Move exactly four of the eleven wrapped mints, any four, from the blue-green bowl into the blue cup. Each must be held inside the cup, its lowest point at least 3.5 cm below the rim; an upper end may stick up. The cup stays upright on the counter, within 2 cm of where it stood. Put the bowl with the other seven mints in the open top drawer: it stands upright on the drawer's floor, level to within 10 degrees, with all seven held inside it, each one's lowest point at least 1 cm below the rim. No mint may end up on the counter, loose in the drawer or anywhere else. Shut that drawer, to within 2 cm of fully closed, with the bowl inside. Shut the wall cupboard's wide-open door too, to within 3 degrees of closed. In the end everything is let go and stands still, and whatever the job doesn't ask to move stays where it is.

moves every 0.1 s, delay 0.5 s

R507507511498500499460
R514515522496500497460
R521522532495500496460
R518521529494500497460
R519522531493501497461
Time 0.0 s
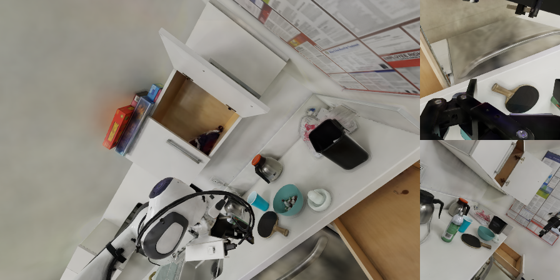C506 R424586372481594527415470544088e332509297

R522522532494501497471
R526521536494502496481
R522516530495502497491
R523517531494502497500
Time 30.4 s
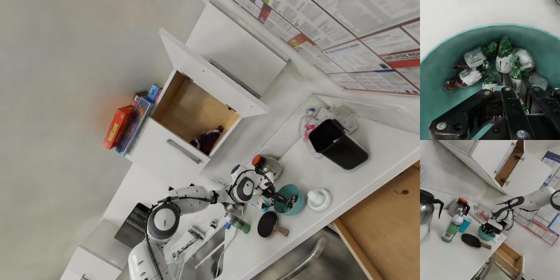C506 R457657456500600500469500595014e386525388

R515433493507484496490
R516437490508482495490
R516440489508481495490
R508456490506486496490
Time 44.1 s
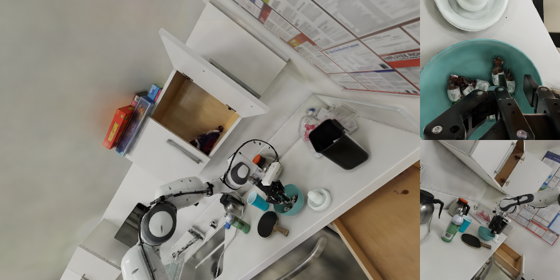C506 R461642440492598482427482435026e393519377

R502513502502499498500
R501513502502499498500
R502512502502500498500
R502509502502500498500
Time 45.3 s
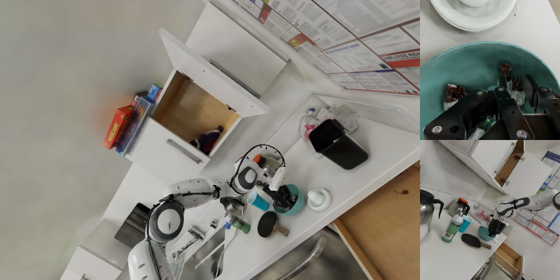C506 R461653440492598482427482434026e396523380

hold
R500498499
R500498499
R500498499
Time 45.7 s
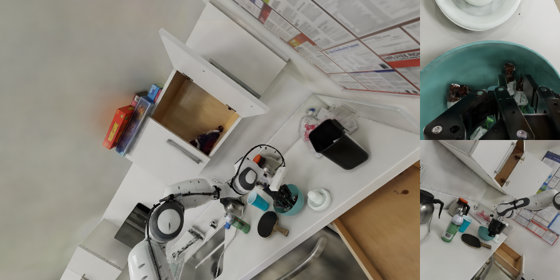C506 R462653440494598483427484434026e396523380

R500498500
R499498500
R499498500
R499502499
R499505499
R499508499
R500511500
R500513500
R501514501
R501514501
R502512502
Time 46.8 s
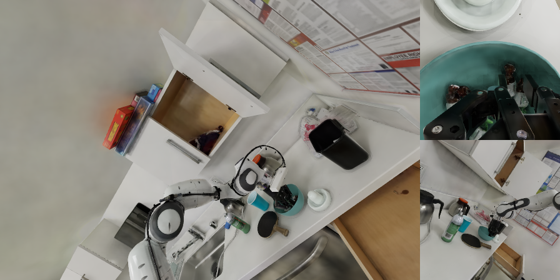C506 R462654440494598483427484434026e396523380

R501510502
R501508501
R501508501
R501508501
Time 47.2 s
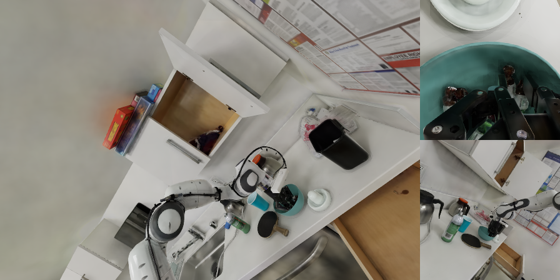C506 R461656440494598484427485434026e396524380

R501508501
R501507501
R501505502
R502503502
R502503502
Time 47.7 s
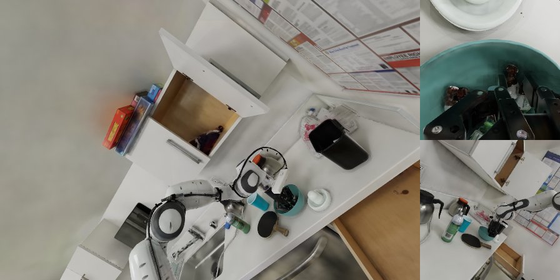C506 R461657440494598484427485434026e396524380

R501503501
R501502501
hold
hold
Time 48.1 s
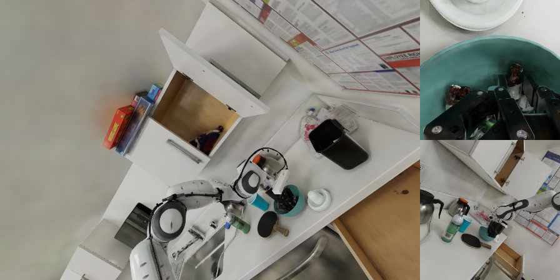C506 R461658440494598484427485434026e397525380

R500501500500501500474
R500501500500501500474
R500501500500501500478
R499502499500501501484
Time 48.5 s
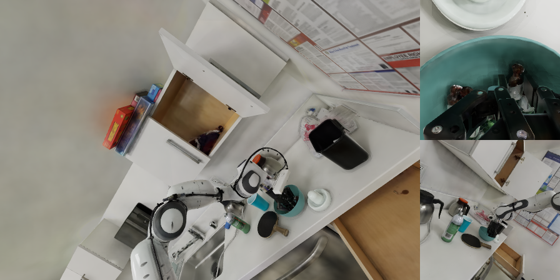C506 R461658440494598484427485433026e397525381

R499502499500501501484
R499502499500501501484
R499502499
R499502499
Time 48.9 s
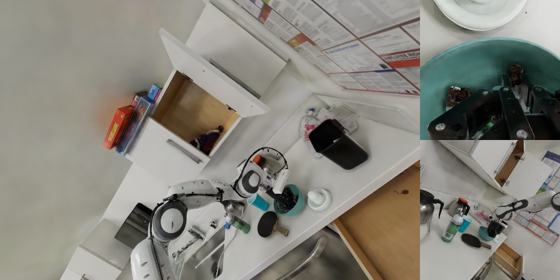C506 R462658440494599484427485433017e397525381

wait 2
R499479500
R499456502
R498441510505505499490
R496430516510510497490
R491428522515515496490
R487430525517519496490
R485435526519520495490
R484439527520520495490
R484455516515515496490
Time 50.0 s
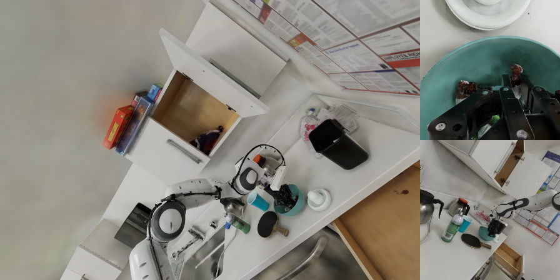C506 R464652443496599486426487434017e396523380

R484470506509511498490
R486482498505507500490
R488488496503505501490
R489489497503505501490
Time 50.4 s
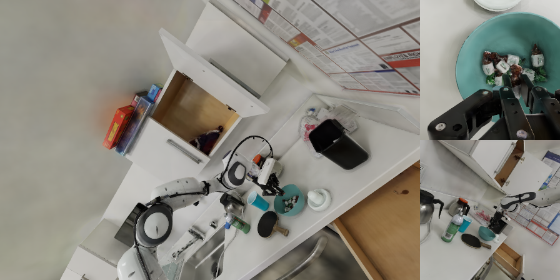C506 R465637451499600500418499442017e391517375

R490488497503504501490
R491488497503503500490
R493490497
R495494497
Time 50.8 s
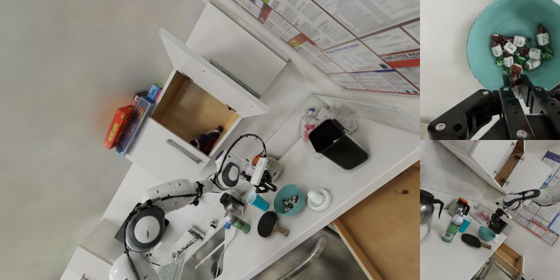C506 R463628456503599510413508451017e387512371

R498498498
hold
R502503501
R503503502
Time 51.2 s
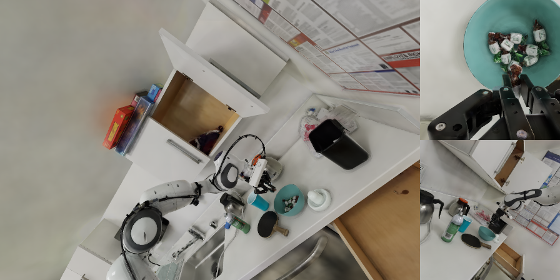C506 R462626456503599512412509454017e386511370

R503502502
R503502502
R503502502
R503502503
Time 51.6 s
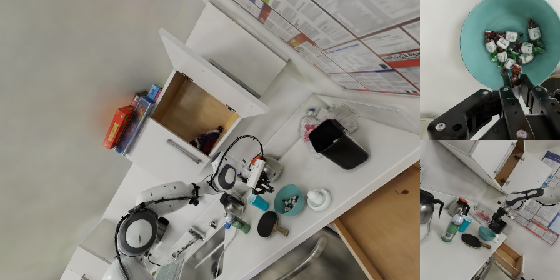C506 R460625455504599513411509454017e384509368

R502502503
R502502503
R502501502
R503500502
R502500501
hold
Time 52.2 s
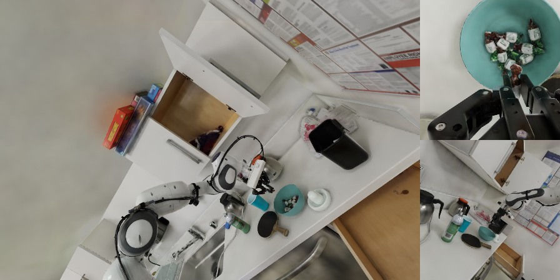C506 R460625455503599513411509455017e384509368

hold
hold
hold
R490498511500502502490
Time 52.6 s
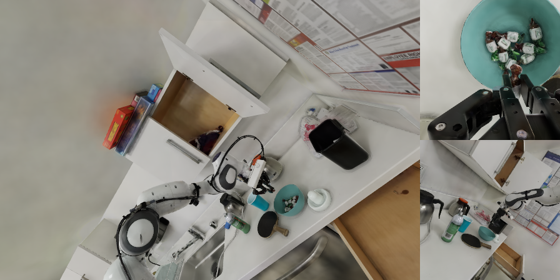C506 R461626455504599513411509455017e385510368

R481496522502504503490
R473495532503506504490
R468495537503508504490
R466495539503509504490
R467496538502509504490
R468496538503509504490
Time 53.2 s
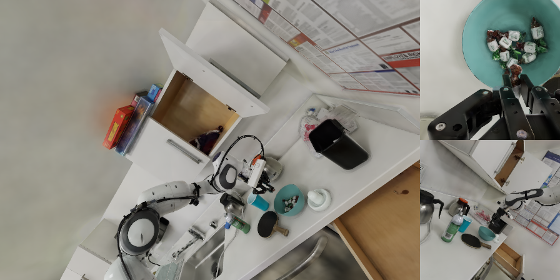C506 R460625457503599514411509455017e385510369

R469496538503509504490
R470496538503509504490
R470496539503509504490
R470496539503509504490
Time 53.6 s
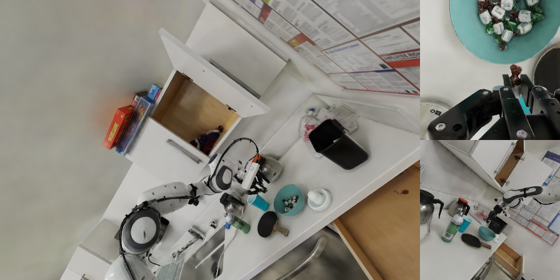C506 R451624467501598517408508461017e383511371

R471497539503509504490
R470499539504509504490
R470501540504510504490
R474502535503509504490
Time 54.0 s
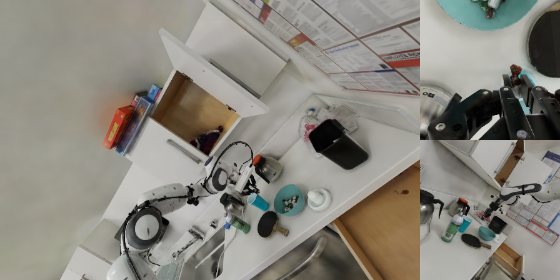C506 R442622478499598521406505468017e382512374

R480514527502507503490
R486526520502505502490
R493535512501504501490
R496537506
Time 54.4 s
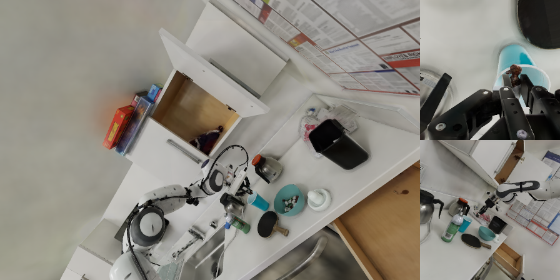C506 R434621488496597524404503474017e380513377

R497532503
R497521502
R496515502
R496511502
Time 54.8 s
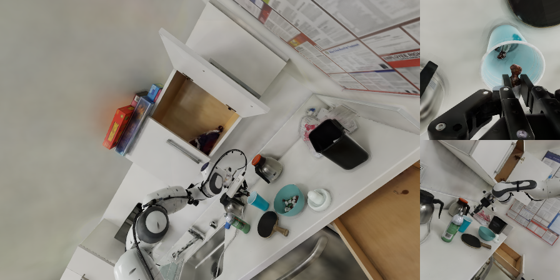C506 R426624497495596527402500480017e380516381

R496511501
R496511501
R496512500
R495511500
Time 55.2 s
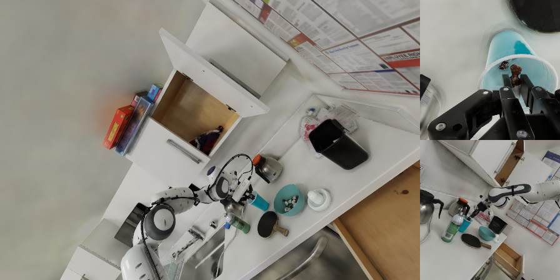C506 R426633497495596526402500481017e382519385

R495511500
R495510500
R496507499
R496504499
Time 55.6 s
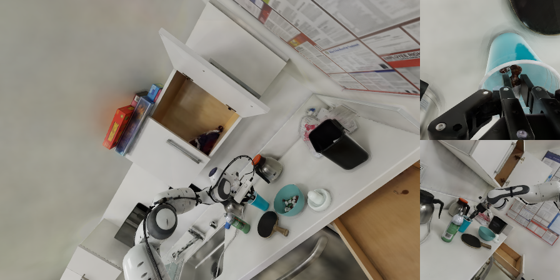C506 R426637497495596527402500482017e382521386

R496502499
R496500499
R496500499
R496501499
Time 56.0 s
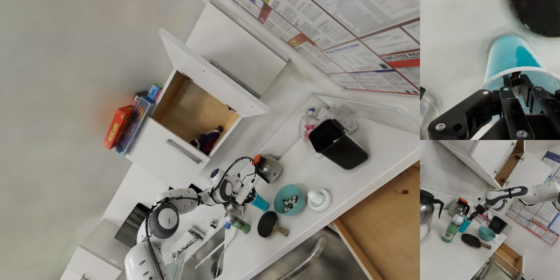C506 R426640498495596527402499482017e383522387

R496501498
R497500498
R499499498
R501498498
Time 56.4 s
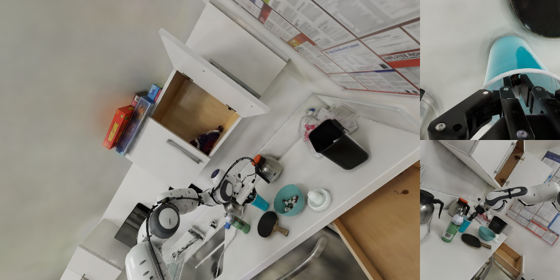C506 R426640498495596527402499483017e383522387

R501498498
R501498498
R501498498
R501498498
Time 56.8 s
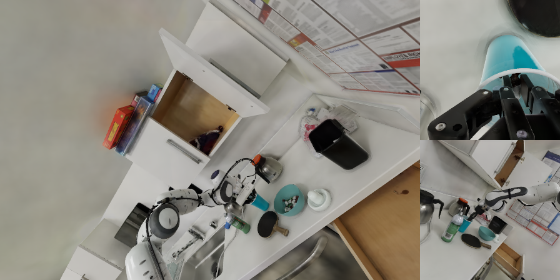C506 R425641498495596527402499483017e383522388

R500498498
R499499498
hold
hold
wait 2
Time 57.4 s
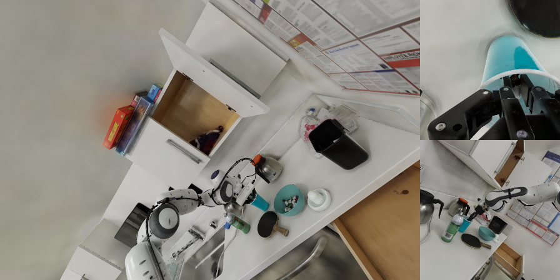C506 R425641498495596527402500483017e383522388

hold
hold
R500500501500500500514
R500500501500500500509
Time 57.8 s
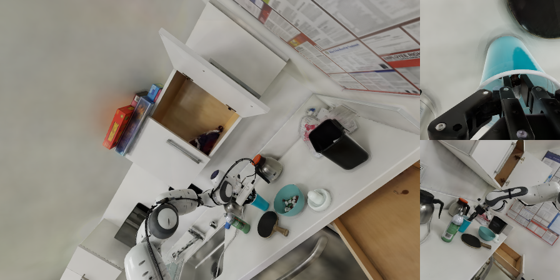C506 R425641497495596527402500482017e382522387

R500500501500500500509
hold
hold
hold
hold
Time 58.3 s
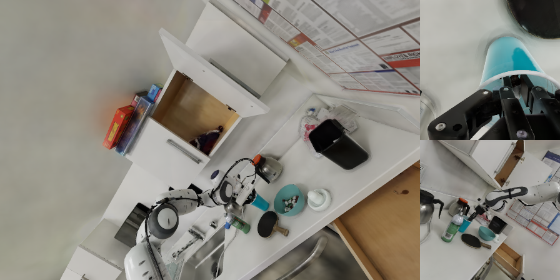C506 R425641497495596527402500482021e382522387

hold
hold
hold
R501482500
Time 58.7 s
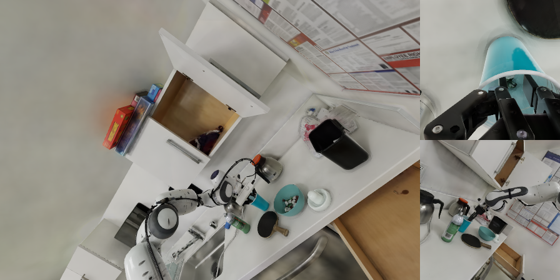C506 R425641497495596527402500482025e382522387

R501464500
R502449497
R502441493
R507455478495495501500
R513473465492491502500
R516490461491489502500
R521502457490487502500
R522507454490486502500
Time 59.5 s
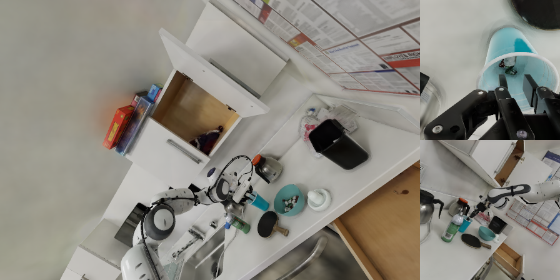C506 R426632498496596529402501482025e381519385

R522507454490485501500
R523506453490485501500
R523504452490485501500
R522503452490485501500
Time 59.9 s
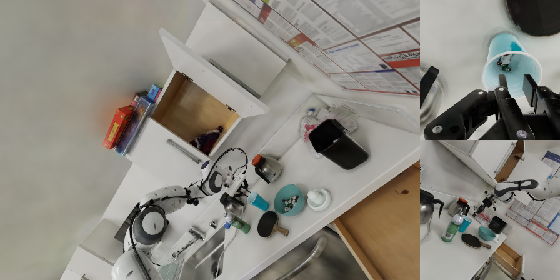C506 R428622492493597525403499476025e380514379

R523505452490485501500
R523507453490485501500
R523509454490485502500
R523514455490485502500
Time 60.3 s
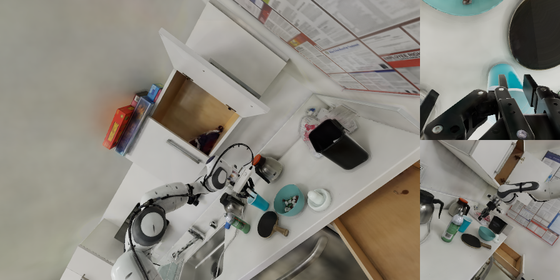C506 R435624478488598515408494462025e383514377

R523519457490485502500
R522522461490485501500
R517520472492489501500
R515519477493490501500
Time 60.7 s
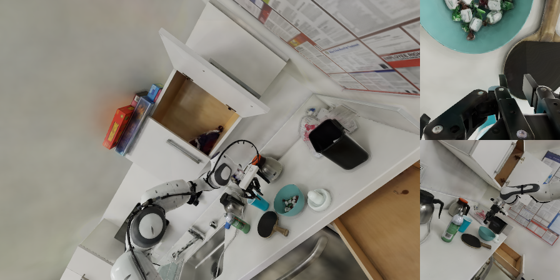C506 R442626465485599505414489449025e385513375

R514517480493491501500
R514516481494492500500
R514514483494493500500
R513512486495495500500
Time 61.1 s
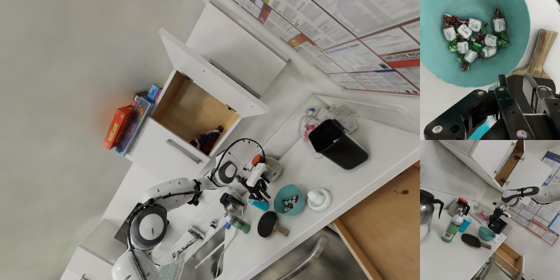C506 R447630453483598495422484439025e388514374

R512510488495495500500
R512509489495496500500
R511509489495496500500
R512509489495496501500
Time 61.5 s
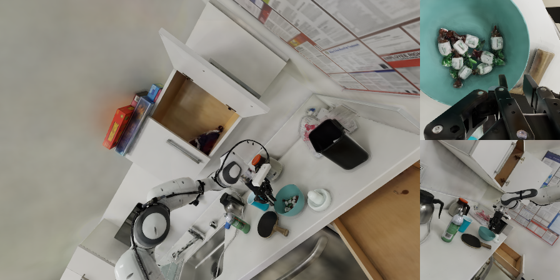C506 R449634448483598490427481434025e389515374

R512509490496496501500
R511507492496497500500
R510505495497498500500
R509503497497499500500
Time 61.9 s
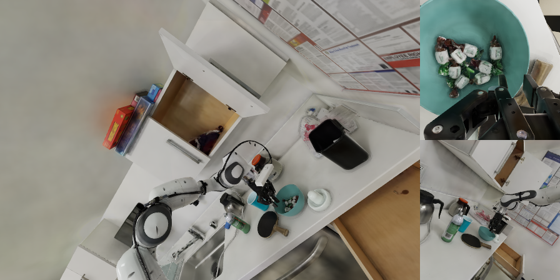C506 R451637445484598487430479431025e390516375

R508503497497499500500
R508503497497499500500
R507503498
R505503500
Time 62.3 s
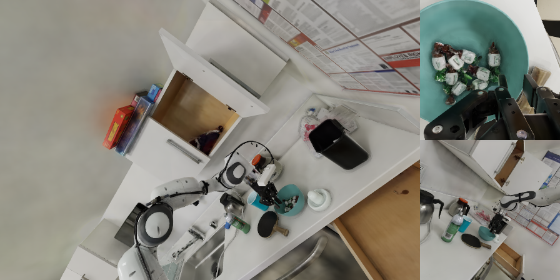C506 R452638443483597485432477430025e391517375

R502502501
hold
R498499501
R498498501
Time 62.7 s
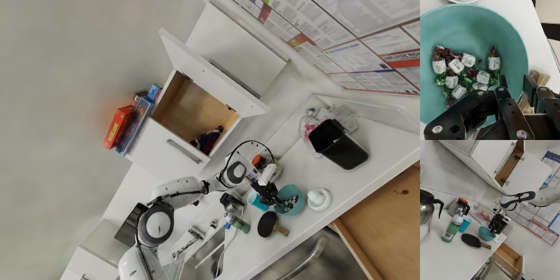C506 R453639442484597483433476430025e392518376

R498498500
hold
hold
R499499498
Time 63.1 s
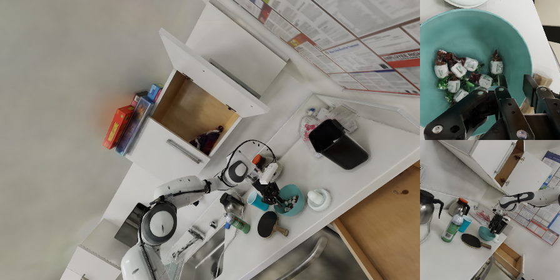C506 R455640442483597482433475430025e393519376

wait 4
R499510499
R499519499
R499526499
R501524501
R503525504
R505523505
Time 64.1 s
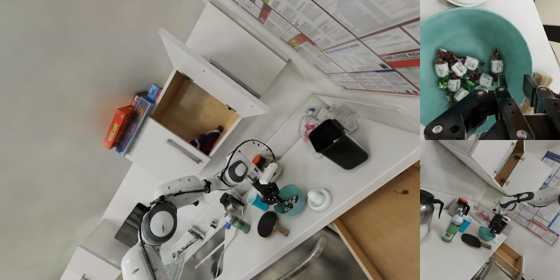C506 R455640442483597482433475430025e393519376

R505521505
R505520505
R505519505
R505518505
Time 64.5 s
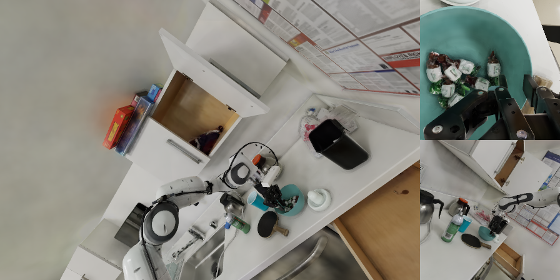C506 R453644441482596481434473430025e394520377

R505518505
R505517505
R505514505
R505511505
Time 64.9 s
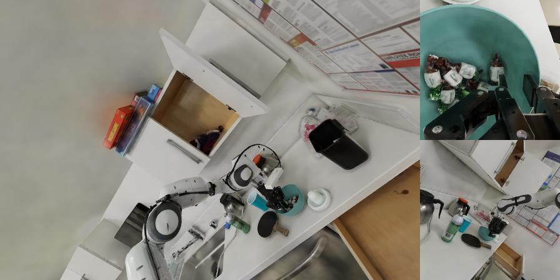C506 R453647441482596480434473430025e395522378

R505509505
R505508505502500498500
R504507504
R502505502
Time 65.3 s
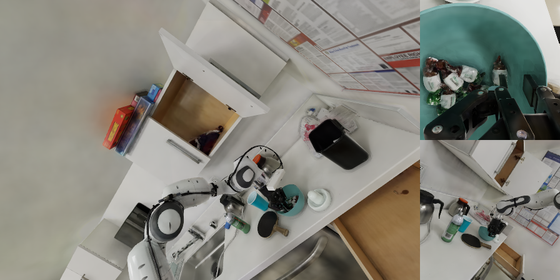C506 R453651441482596480434473430025e396523379

R501503501
hold
hold
hold
